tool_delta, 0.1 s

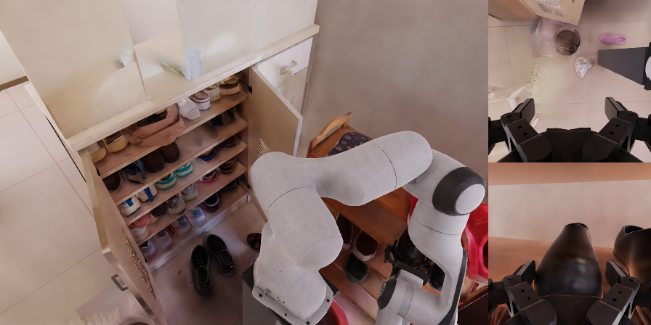R 579 1002 498, 53 7 85, 85 0 -53, 85. L -582 548 184, 0 100 1, 66 1 -75, 85. Camera 862, 0 75 67, 100 0 0

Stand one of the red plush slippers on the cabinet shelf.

R503498473500500497501
